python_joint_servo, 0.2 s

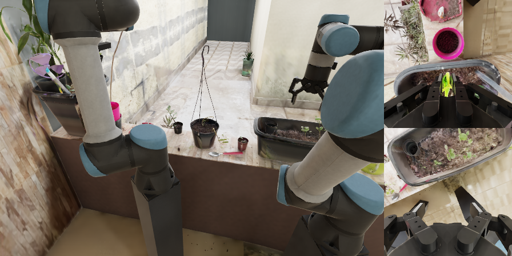R joints -204 -117 116 -88 -91 18, 300 -196 355, -2 -1 -100, -34 -94 1, 85. L joints -199 -77 89 -104 -82 128, 367 807 367, -4 14 -99, -100 1 4, 17. Camera -499 12 712, 80 25 -55, 29 -96 0
right.servo_j([-3.556, -2.041, 2.022, -1.535, -1.581, 0.308])
right.gripper.move(0.085)
left.servo_j([-3.467, -1.350, 1.548, -1.819, -1.430, 2.235])
left.gripper.move(0.017)

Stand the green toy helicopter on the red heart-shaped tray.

left.servo_j([-3.580, -1.417, 1.493, -1.717, -1.414, 2.113])
left.gripper.move(0.000)
